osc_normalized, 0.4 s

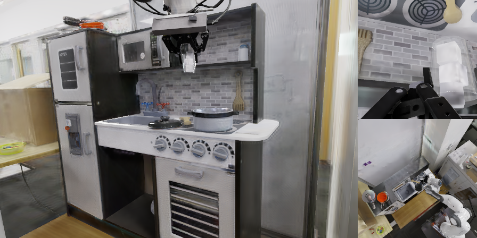R 737 -95 220, 63 25 -73, -35 94 2, 47. Camera 114 -472 145, 81 56 -16, 56 -83 -4

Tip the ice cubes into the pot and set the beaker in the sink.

[-0.075, -0.360, -0.383, 0.000, -0.002, 0.060, 0.86]
